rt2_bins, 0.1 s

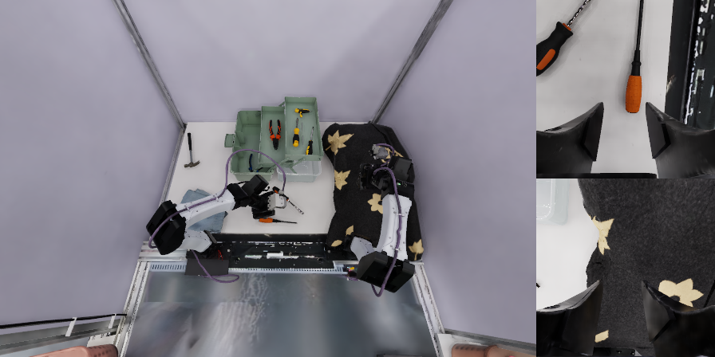R 252 -355 209, 70 6 -71, 8 -100 -1, 49. L 160 55 91, 2 -57 -82, -100 -1 -2, 50. Camera -177 29 982, 49 2 -87, 1 -100 -2

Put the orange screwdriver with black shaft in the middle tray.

0 128 128 128 128 128 128 107 129 128 129 128 127 129 107
